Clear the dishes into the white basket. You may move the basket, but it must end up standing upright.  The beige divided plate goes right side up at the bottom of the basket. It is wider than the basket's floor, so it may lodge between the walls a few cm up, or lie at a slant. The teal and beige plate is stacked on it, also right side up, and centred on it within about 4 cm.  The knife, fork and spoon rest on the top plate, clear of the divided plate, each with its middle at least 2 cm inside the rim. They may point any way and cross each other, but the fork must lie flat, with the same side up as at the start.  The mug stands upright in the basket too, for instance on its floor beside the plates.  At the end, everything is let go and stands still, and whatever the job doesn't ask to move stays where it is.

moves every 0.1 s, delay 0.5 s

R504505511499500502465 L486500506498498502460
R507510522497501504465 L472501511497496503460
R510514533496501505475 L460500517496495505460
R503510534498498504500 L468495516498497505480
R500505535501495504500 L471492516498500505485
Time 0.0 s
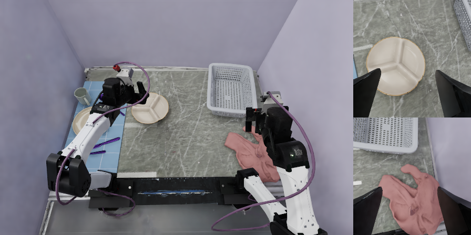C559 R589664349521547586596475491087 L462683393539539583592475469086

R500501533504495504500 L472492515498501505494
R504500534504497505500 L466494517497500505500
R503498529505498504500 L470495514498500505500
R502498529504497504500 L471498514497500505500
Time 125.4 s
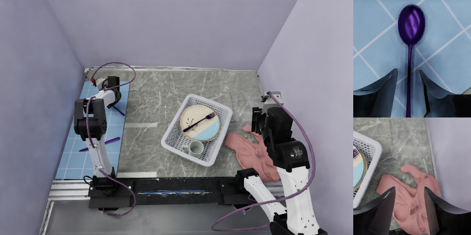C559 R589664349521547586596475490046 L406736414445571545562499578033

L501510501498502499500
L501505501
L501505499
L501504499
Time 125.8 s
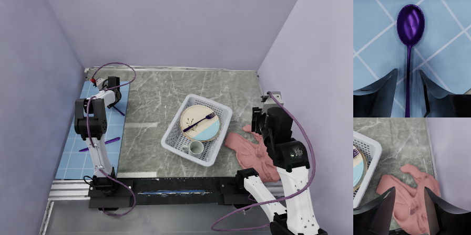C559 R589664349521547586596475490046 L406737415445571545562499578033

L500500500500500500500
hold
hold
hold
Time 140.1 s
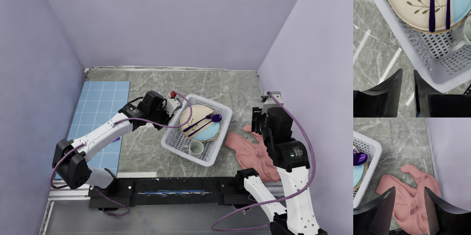C559 R589664349521547586596475490046 L494699360556574539554503416017

L460519488494507502500
L467518490494506502500
L469517489494507502500
L468518489493508501500
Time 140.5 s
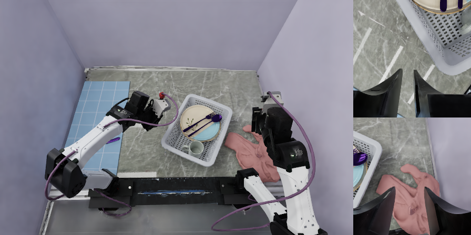C559 R589664349521547586596475490046 L482700359556574538552504415017

L461522487492508501500
L469519488493507501500
L472519485493509500500
L472519484494510500500
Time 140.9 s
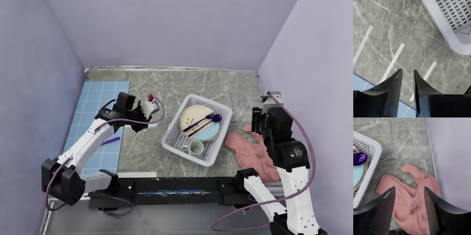C559 R589664349521547586596475490046 L470702358555575537551505414017

L464521484493509499500
L472519486493507499500
L475520485493508498500
L475523484492509497500
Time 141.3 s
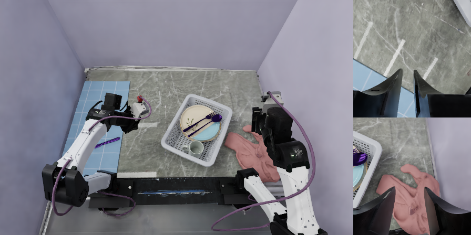C559 R589664349521547586596475490046 L459705358554576536551504414017

L467527484491508497500
L475524485491507496500
L478524485491509495500
L478523485492509495500
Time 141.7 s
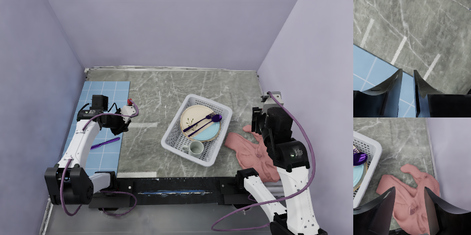C559 R589664349521547586596475490046 L446708356553577534548506412017

L471525485492508494500
L479519487493506494500
L480517488495507494500
L481515490496507494500
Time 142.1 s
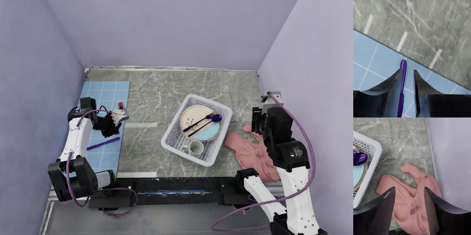C559 R589664349521547586596475490046 L435712354552579532545506411017

L479516491495506493500
L484513493495504493500
L488510494496505494500
L491508494496504494500
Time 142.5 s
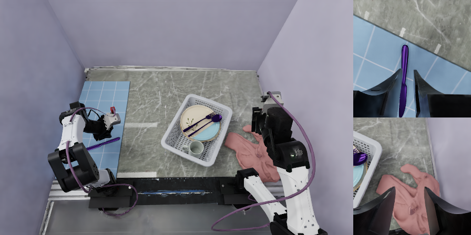C559 R589664349521547586596475490046 L425718352552581528542504409017

L490508493496503494500
L491509493495502494500
L494508492494502494500
L496507493494502494500
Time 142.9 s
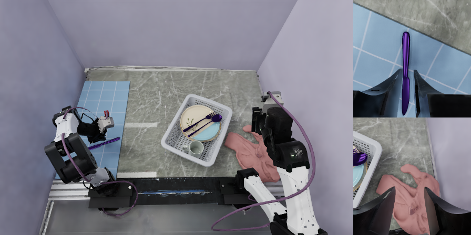C559 R589664349521547586596475490046 L417723351554581525539503408017

L496506492493502494500
L495507491493501494500
L495507490493501495500
L498507490493501495500
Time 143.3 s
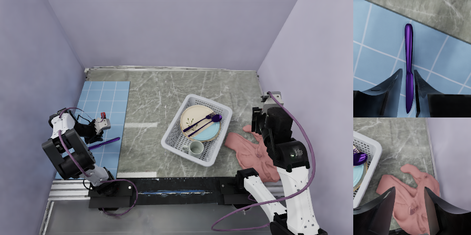C559 R589664349521547586596475490046 L413725351554580525537504407017

L501505491493501494500
L503504491493501494500
L503504491492500494500
L504504491492500494500
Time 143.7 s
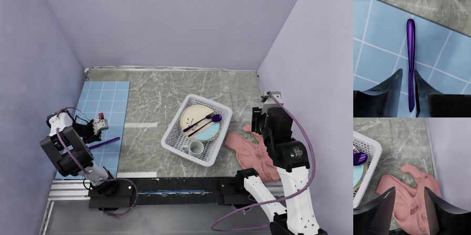C559 R589664349521547586596475490046 L410726351555580525535505407017

L504504491492499494500
L504503491493499494500
L504502492495500496500
L503499495497500498500
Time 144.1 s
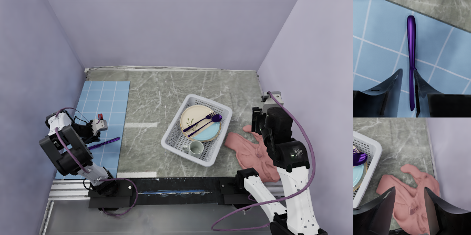C559 R589664349521547586596475490046 L409726351554580525534506406017

L502499498
hold
hold
hold
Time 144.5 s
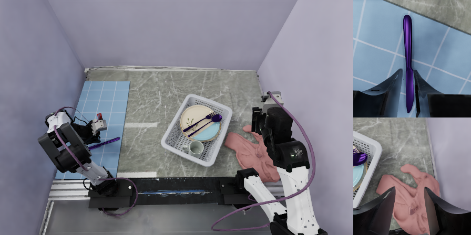C559 R589664349521547586596475490046 L410727349557579521535500406017

hold
L500503502501499500522
L500506503501499500522
L500509504501498500516
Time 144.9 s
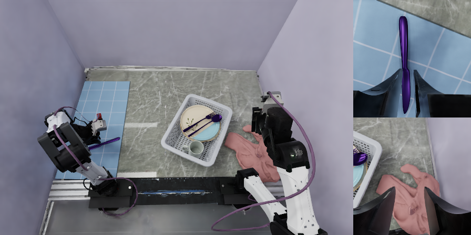C559 R589664349521547586596475490046 L410727348559579519535497406017

L500509504
L501511503
L503513502499497499500
L504515502499497498500
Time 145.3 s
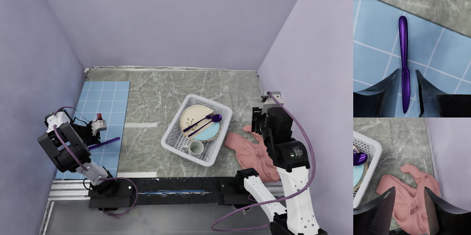C559 R589664349521547586596475490046 L410727348559579519535497406031

L505514501499497498500
L505514502499497498500
L506513502500497498500
L506514502500497498500
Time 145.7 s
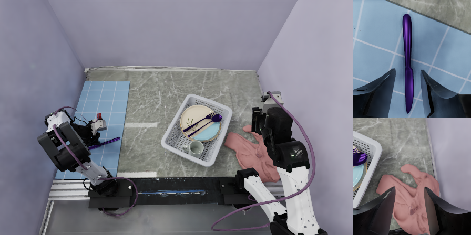C559 R589664349521547586596475490046 L409728350557579521535499406039

L507513502499498498500
L507513502
L507513502
L508514501
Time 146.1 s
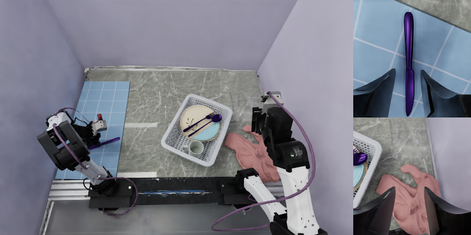C559 R589664349521547586596475490046 L409731350557579521537499407039

L508513500
L508514500
L508514500
L508515500
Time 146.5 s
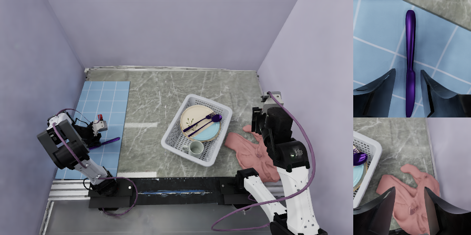C559 R589664349521547586596475490046 L408733351557580522538498407039

L508513500
L508513500
L508513500
L508514500
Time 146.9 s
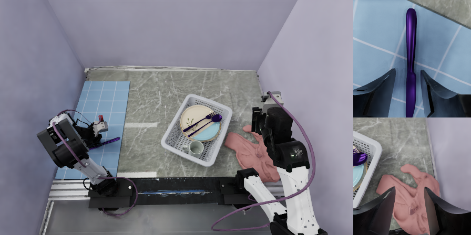C559 R589664349521547586596475490046 L408736351557580522538498408039

L508513500
L508510500
L508507499
L508506499
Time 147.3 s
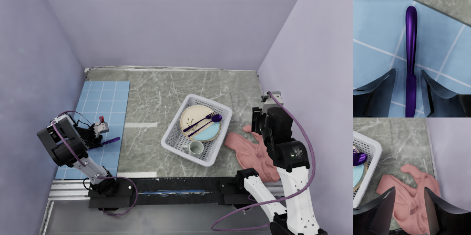C559 R589664349521547586596475490046 L408738351557580522538498408039

L508506499
L500500500500500500500
hold
L500499500
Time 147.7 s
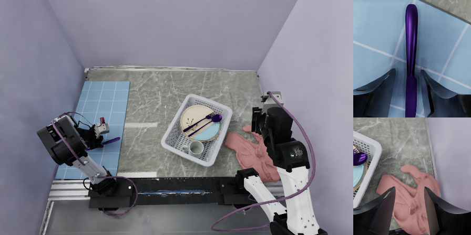C559 R589664349521547586596475490046 L408740351557580522538498408039

L500498500
hold
L500498500500500500460
L500498500500500500460
L500499499500500500474
L500499500500500500489
L500499500500500500489
L500499500500500500489
hold
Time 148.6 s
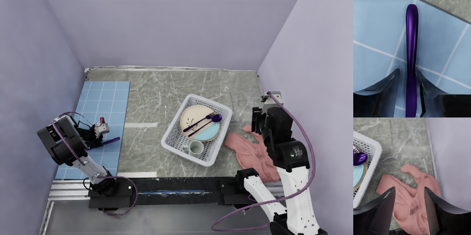C559 R589664349521547586596475490046 L408740351557579522538498408018

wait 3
L501479500
L502459501
L514442504
L527433506501498501490
L546436505
L556441503497496497490
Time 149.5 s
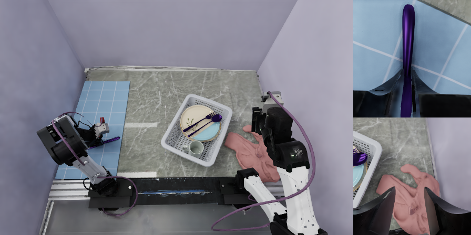C559 R589664349521547586596475490046 L409740351557579521538497408011

L559445506496493496490
L559446508497491496490
L561449511498490496490
L562452513498489496490
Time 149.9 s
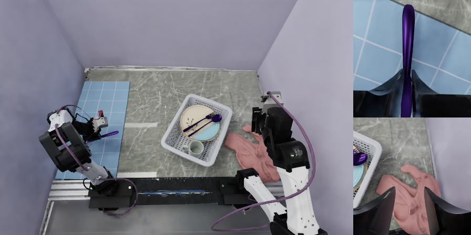C559 R589664349521547586596475490046 L411725354554581523537502407011

L555462512498489497490
L547470513498489498490
L540476515500489499490
L528481517503490500490
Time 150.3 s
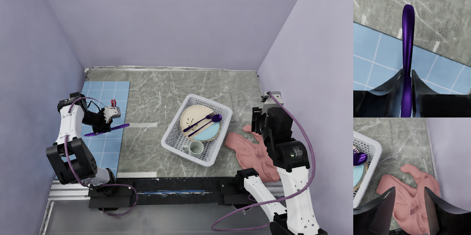C559 R589664349521547586596475490046 L429708356554581522536501407011

L530481520504491500490
L533482522505491500490
L541480524506492499490
L534485524506493499490
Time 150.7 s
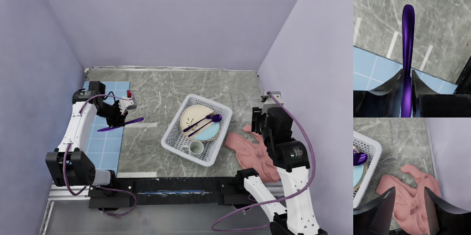C559 R589664349521547586596475490046 L447697357555581519539495408011

L534487526505493499490
L537487527505492499490
L545485528506493499490
L538486525507494498490
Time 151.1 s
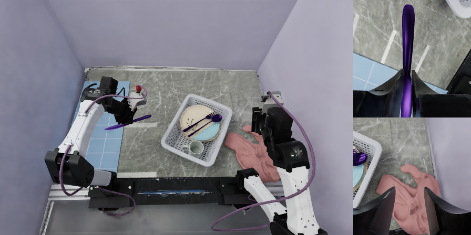C559 R589664349521547586596475490046 L455693358553582520543495410011

L538487525507493497490
L539488526507492497490
L548487528507493497490
L553488528507494497490
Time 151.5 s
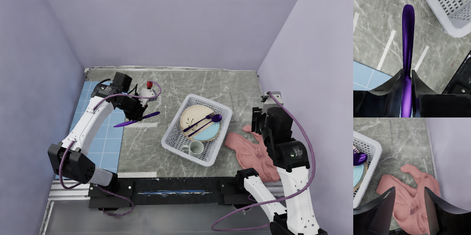C559 R589664349521547586596475490046 L467690361551584521545495411011

L553490529507493497490
L549491527507493497490
L550493527508493496490
L551494526508493496490
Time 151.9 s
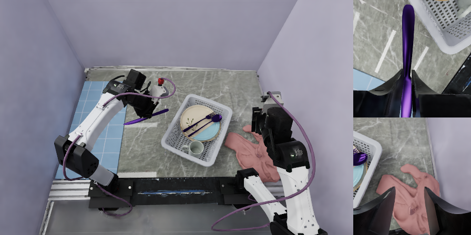C559 R589664349521547586596475490046 L478688363549584522547495412011

L547494525508493495490
L549497525508493495490
L550500525508493495490
L544499524507494495490
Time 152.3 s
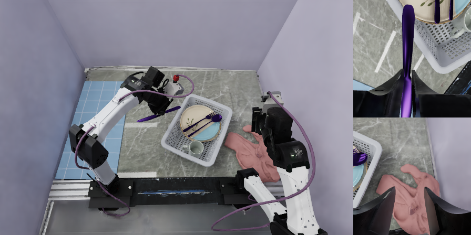C559 R589664349521547586596475490046 L492688367547585523549496413011

L546503524507495495490
L547505523507495494490
L541502522508495494490
L545505521508495494490
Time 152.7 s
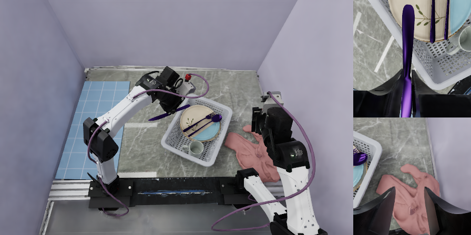C559 R589664349521547586596475490046 L504690370545586525552497415011

L548506521508495494490
L543501521508495493490
L541508521508496494490
L536514519507496495490
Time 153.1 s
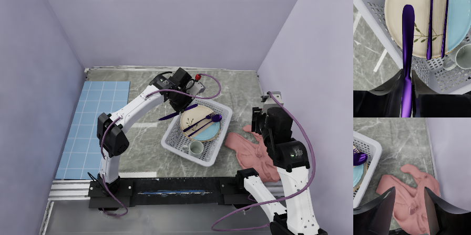C559 R589664349521547586596475490046 L514694374543586526554498416011

L532518520508496495490
L529520519508497494490
L523513517508497494490
L519513515508498494490
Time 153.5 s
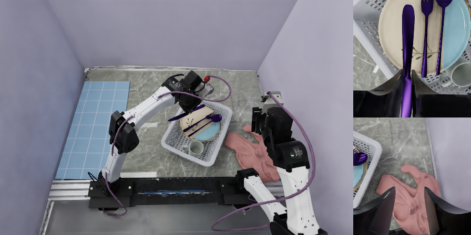C559 R589664349521547586596475490046 L524700376543586527555499417011

L518513514508498495490
L517515513507498495490
L517512512507498495490
L517507512507498495490
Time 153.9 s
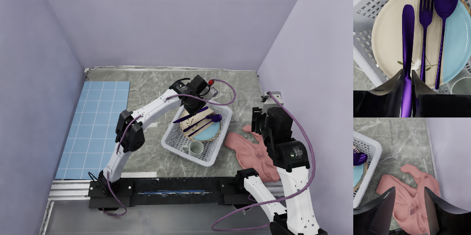C559 R589664349521547586596475490046 L529707378541587528556500417011

L516507512506498495490
L515508511506499495490
L514511510505499496490
L513513509505499496490
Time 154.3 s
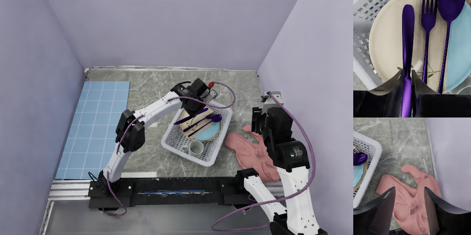C559 R589664349521547586596475490046 L529711379541586530557501418011

L513509509505499496490
L514506509505499495490
L514502509506499495490
L514501509506499495490
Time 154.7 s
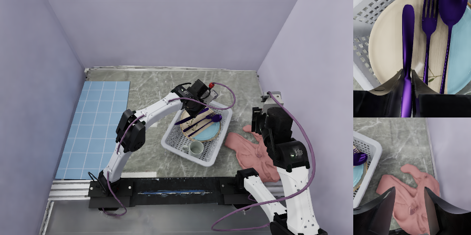C559 R589664349521547586596475490046 L530713380542586531557502418011

L513502509505499496490
L513500508505499496490
L512500508505499496490
L510499507504499496490
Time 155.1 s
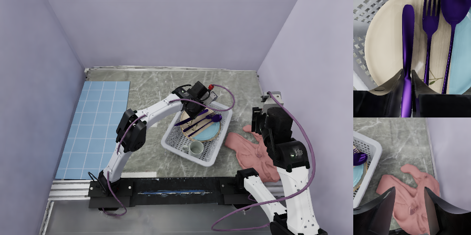C559 R589664349521547586596475490046 L530716380541586530557502418011

L507499506503499497490
L504498505502499498490
L502499503
hold
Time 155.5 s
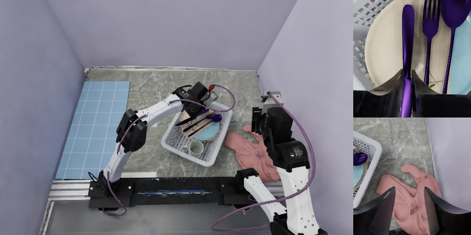C559 R589664349521547586596475490046 L531716380542585532557503418011

hold
hold
hold
L499500499499500500520
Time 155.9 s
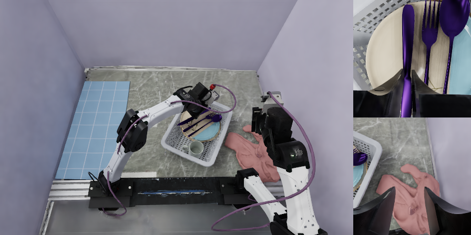C559 R589664349521547586596475490046 L534716382544583535558504418011

L499500499499500500520
L499500499500500500518
hold
hold
hold
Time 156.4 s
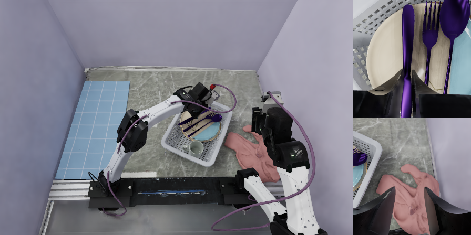C559 R589664349521547586596475490046 L534716382544582535558504419012

hold
hold
hold
L494487496
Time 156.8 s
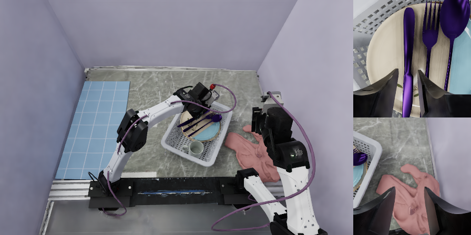C559 R589664349521547586596475490046 L534716382544582535558504419030

L487476492
L478459487500499499500
L470440484501497498500
L461437486503493496500
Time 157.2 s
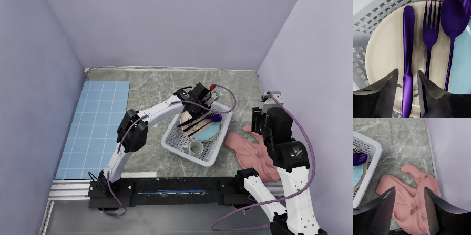C559 R589664349521547586596475490046 L534717382544583535558504419030

L452447489503489496500
L447466491502487497500
L447478496501485498500
L447482499501484498500
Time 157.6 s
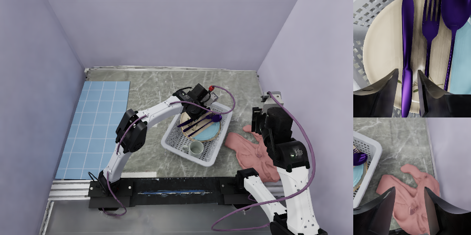C559 R589664349521547586596475490046 L531716379542584534558503419030

L449479500503483497500
L462478502504487496500
L463475502505487495500
L462476502505486495500
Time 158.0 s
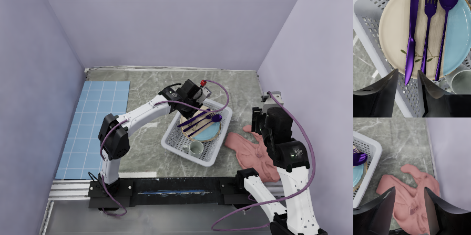C559 R589664349521547586596475490046 L520701374544581539563503423030

L455480500505485496500
L460481501504486497500
L465481502505488497500
L470483502504489497500
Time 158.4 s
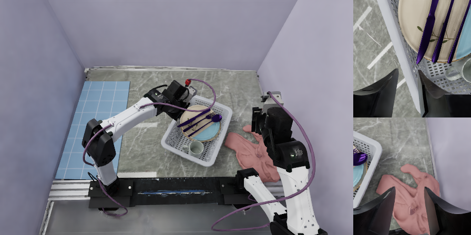C559 R589664349521547586596475490046 L506699372538581544573502432030

L471489500503490498500
L473489501503491499500
L477488501503492499500
L480489501502493499500
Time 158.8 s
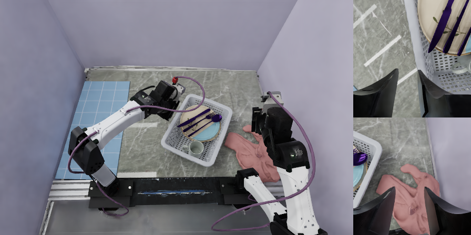C559 R589664349521547586596475490046 L496694371535579551581502441030

L481492501501494499500
L481493500501494500500
L481494499501494500500
L482494498501495500500
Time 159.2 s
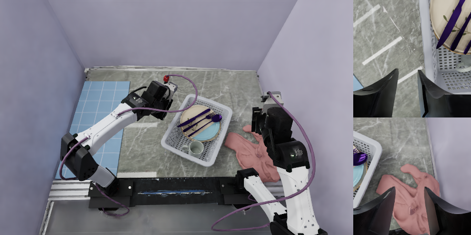C559 R589664349521547586596475490046 L489692370533577555585502447030

L483494498501495501500
L486495500501496501500
L489496500500497501500
L490497500
